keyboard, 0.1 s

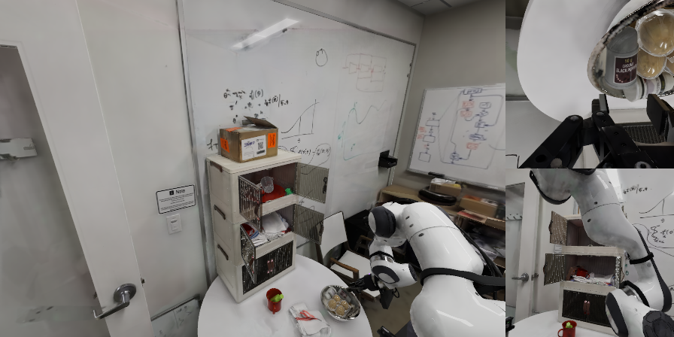R 518 972 851, -50 74 45, -73 -8 -68, 42. Camera 1105, -1 31 95, 100 2 0

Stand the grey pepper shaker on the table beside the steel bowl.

-
